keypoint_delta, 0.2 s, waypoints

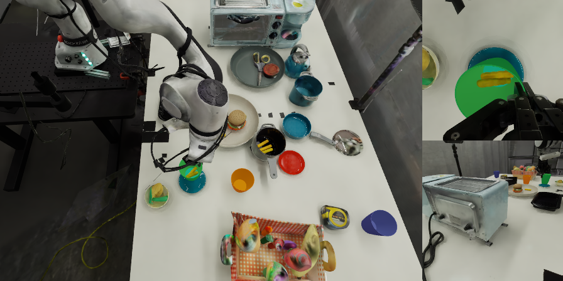R -34 748 297, -12 99 -8, 79 14 59, 4. Camera 844, 1 89 45, 100 -1 0

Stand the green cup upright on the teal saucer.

R500516493504501498497500493
